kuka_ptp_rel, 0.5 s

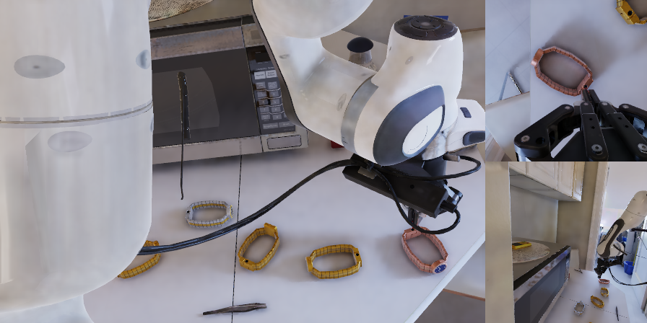R joints -16 27 -11 -131 13 162 -5, 474 -261 43, 6 -3 -100, 51 86 0, 5. Camera -101 -184 691, 71 23 -66, 17 -97 -15

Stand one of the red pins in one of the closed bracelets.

PTP_REL {A1 -0.20, A2 0.84, A3 0.21, A4 0.49, A5 0.34, A6 0.32, A7 -0.29}
GRIP(0.4)
